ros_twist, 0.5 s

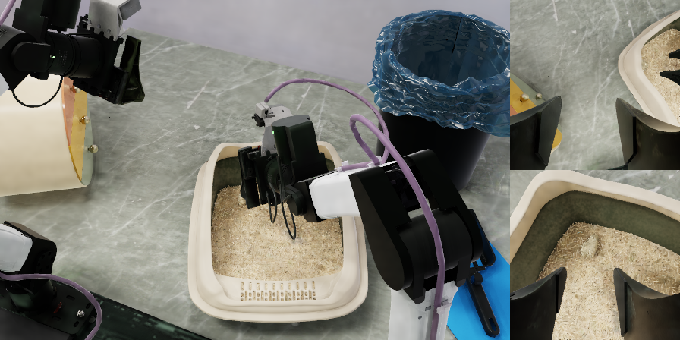R 311 33 83, 52 66 -54, 73 -67 -12, 55. L 274 248 276, 78 -21 -59, -25 -97 1, 60. Camera -368 -250 903, 63 27 -73, 38 -92 -2

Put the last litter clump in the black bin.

right_twist: {linear: {x: 0.000, y: 0.000, z: 0.001}, angular: {x: 0.00, y: 0.00, z: 0.00}}
right_gripper: {position: 0.057}
left_twist: {linear: {x: 0.000, y: 0.000, z: 0.000}, angular: {x: 0.00, y: 0.00, z: 0.00}}
left_gripper: {position: 0.060}
